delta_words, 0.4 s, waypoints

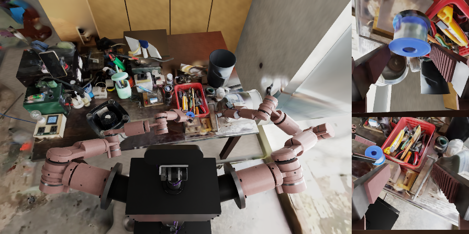R 275 1023 654, -35 74 57, 84 -1 54, 62. L 108 1135 682, 54 72 45, -65 1 76, 57. Camera 1294, 1 86 51, 100 -2 0

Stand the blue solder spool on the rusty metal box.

R right 0 open 1 L right 19 down 33 near 9 cw 1 close 14
